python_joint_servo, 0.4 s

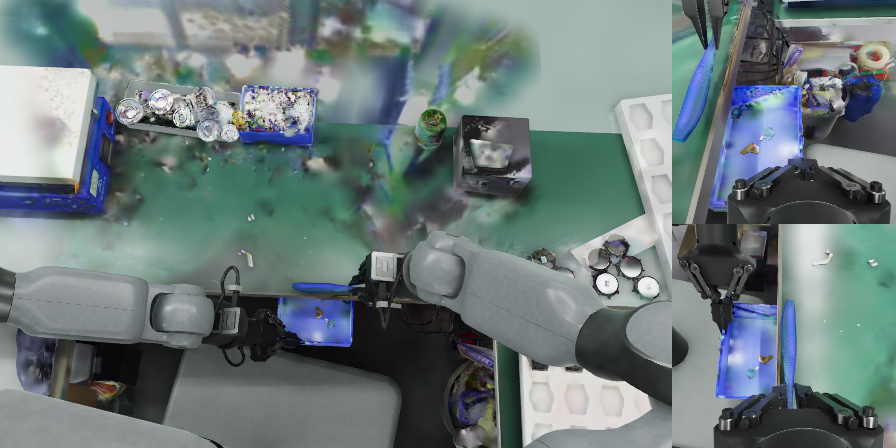R joints 28 43 -106 100 39 -11 -25, 378 -111 35, -1 41 -91, 98 20 8, 11. L joints 18 -50 74 -96 -37 19 1, 271 -38 -52, 12 -63 -77, -98 -19 0, 2. Camera 132 -136 1184, 30 7 -95, 23 -97 0
right.servo_j([0.485, 0.748, -1.842, 1.745, 0.680, -0.189, -0.442])
right.gripper.move(0.011)
left.servo_j([0.313, -0.880, 1.292, -1.672, -0.646, 0.328, 0.023])
left.gripper.move(0.002)

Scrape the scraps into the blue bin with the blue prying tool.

right.servo_j([0.472, 0.809, -1.813, 1.712, 0.715, -0.207, -0.439])
right.gripper.move(0.000)
left.servo_j([0.311, -0.821, 1.303, -1.692, -0.627, 0.295, 0.039])
left.gripper.move(0.000)
